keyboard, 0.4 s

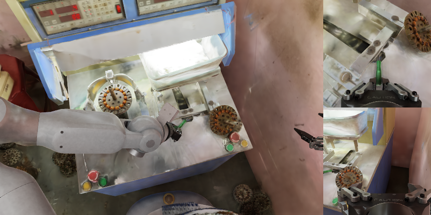R 446 657 234, -42 57 71, 87 3 49, 101. L 63 828 264, 36 87 33, 76 -7 -65, 13. Camera 845, 0 92 39, 100 0 0

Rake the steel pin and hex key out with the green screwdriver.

L> a5 s6 e6 x13
